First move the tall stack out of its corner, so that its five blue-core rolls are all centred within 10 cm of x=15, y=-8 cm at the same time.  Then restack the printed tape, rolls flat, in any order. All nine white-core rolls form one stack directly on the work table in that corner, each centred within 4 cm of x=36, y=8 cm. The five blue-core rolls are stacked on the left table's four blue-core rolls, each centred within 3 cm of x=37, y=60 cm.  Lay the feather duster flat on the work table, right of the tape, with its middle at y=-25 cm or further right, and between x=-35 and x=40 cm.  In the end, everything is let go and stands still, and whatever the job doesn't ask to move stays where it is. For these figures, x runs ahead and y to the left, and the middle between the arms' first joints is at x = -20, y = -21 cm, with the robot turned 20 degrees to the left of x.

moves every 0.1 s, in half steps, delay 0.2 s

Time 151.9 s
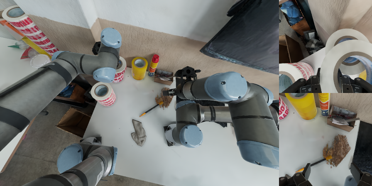C567 R554619301494594534599500516087 L457631342474594522565500576037

L598610375
L585650388
L575676397
L566694403
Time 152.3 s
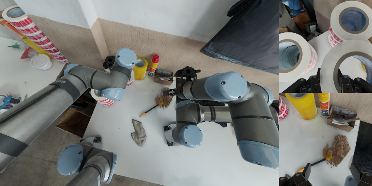C567 R554619301494594534599500516087 L471638324474594522566500576037

L561700408
L549676421
L540648433
L527600455
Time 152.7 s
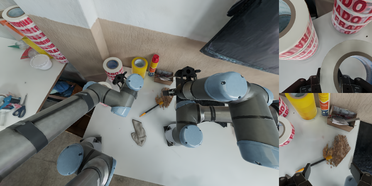C567 R554619301494594534599500516087 L480660313474594522566500576037

L516562472
L509534486
L504516493
L503508497
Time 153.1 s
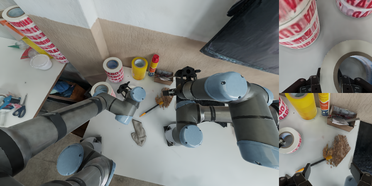C567 R554619301494594534599500516087 L483674306474594522566500576037

hold
hold
hold
hold
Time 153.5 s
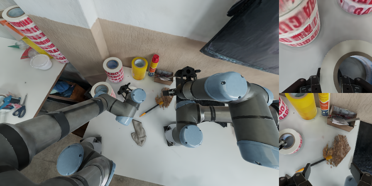C567 R554619301494594534599500516087 L484676306474594522565500576037

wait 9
L500512498
L500526498
L500532498
L497536497
L498530499
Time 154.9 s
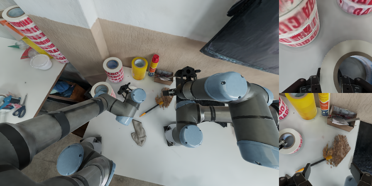C567 R554619301494594534599500516087 L484677306474594523565500576037

L500524498
L500516498500500500518
L500512498500500500518
L500508498500500500518
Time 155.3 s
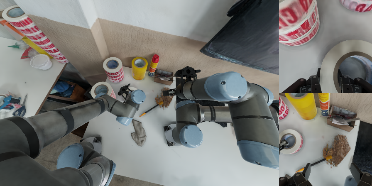C567 R554619301494594534599500516087 L484680306474594523565500576037

L500506498498500500518
L500476498498500500516
L499448496
L493408514
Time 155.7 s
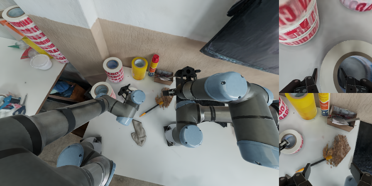C567 R554619301494594534599500516087 L484681306475594523565499576054

L486378530
L472358566
L459346596
L445348617
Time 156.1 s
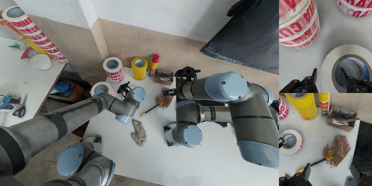C567 R554619301494594534599500516087 L483672307474594522565500576055

L434352630
L418364634
L404374635
L386386637
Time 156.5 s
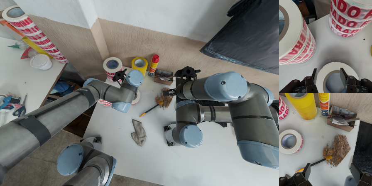C567 R554619301494594534599500516087 L477654320474594522565500576055

L372394640
L361420643
L355444646
L371472626
